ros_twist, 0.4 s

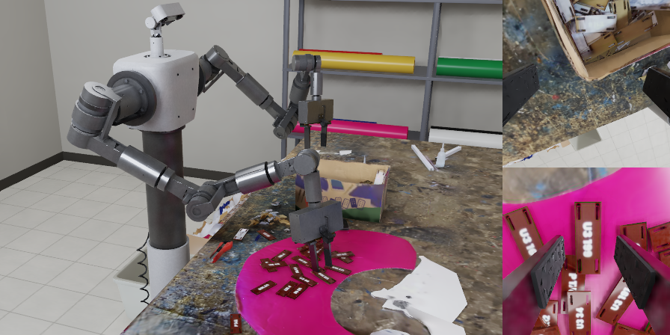R 644 -255 41, 19 -13 -97, -55 -84 1, 43. L 469 360 203, 6 -14 -99, -40 -91 11, 94. Camera 938 -1680 868, -32 88 -34, 94 34 0

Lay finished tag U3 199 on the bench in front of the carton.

right_twist: {linear: {x: 0.008, y: 0.001, z: -0.043}, angular: {x: -0.02, y: -0.04, z: 0.01}}
right_gripper: {position: 0.044}
left_twist: {linear: {x: 0.000, y: 0.000, z: 0.000}, angular: {x: 0.00, y: 0.00, z: 0.00}}
left_gripper: {position: 0.094}
